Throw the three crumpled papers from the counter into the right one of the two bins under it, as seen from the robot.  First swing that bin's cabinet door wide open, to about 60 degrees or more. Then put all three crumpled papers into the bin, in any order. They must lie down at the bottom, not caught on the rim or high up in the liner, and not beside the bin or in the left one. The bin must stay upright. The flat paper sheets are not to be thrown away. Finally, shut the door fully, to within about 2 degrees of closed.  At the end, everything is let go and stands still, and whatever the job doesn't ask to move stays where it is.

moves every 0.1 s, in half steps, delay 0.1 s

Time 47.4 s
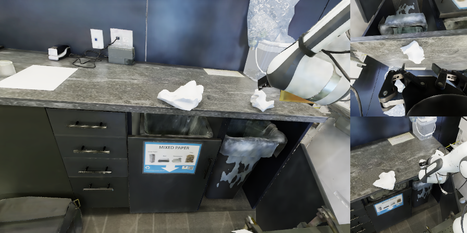C532 R608561417504569573400504502088e606450295

R507564568
R511562571
R513550561505500496500
R510538552507500495500
R507524540507500495500
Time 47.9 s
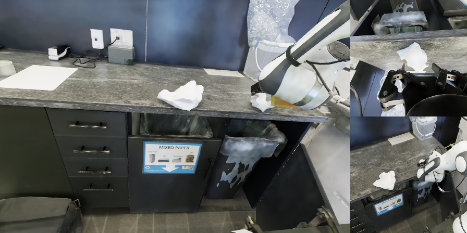C532 R608572426502570572400502501088e610457306

R503514529507500495500
R502506521507500495500
R501502514506500493500
R502500510506500493500
R501500508506500493500
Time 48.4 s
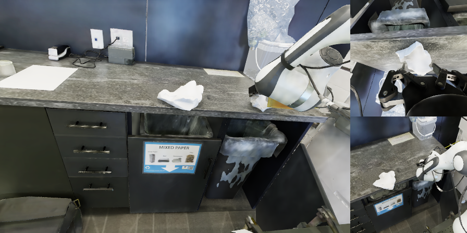C532 R608574430501569572400502500088e611461309

R502500506504500494460
R504500505504500494460
R503500503504500494460
R503500503504500494460
R502504499502500495460
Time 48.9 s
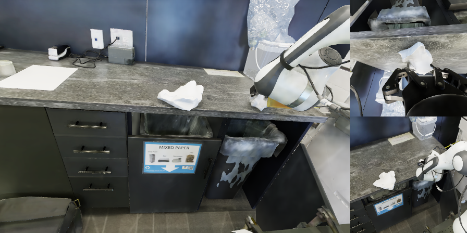C532 R609573431502568573400503500054e611461310

R499508498501500497460
R499510496499500498460
R499510496498500501460
R499510496498500501460
R499510496498500501465
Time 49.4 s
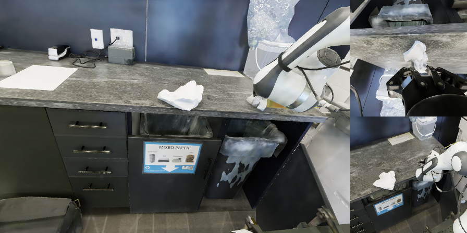C532 R609573431503567574400505500032e610461310

R499510496498500501468
R499510496498500501468
R499510496498500501468
R499510496
R499510496
R499510496
R499510496
R499468496
R499426496
R499426496
R500430494
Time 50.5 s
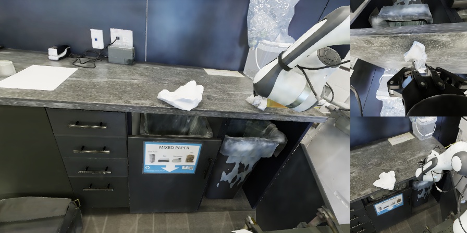C532 R609570432503567574400504500031e610460309

R502444493
R503460490
R502468489
R504470488
R502470489
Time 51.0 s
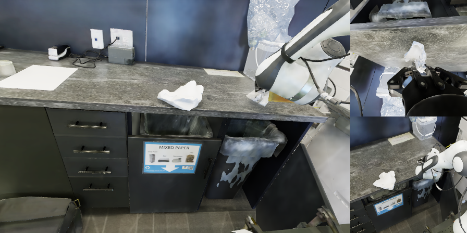C532 R609566432503567574400504500028e608457306

R503476490
R501486491
R500496496
hold
R501506502
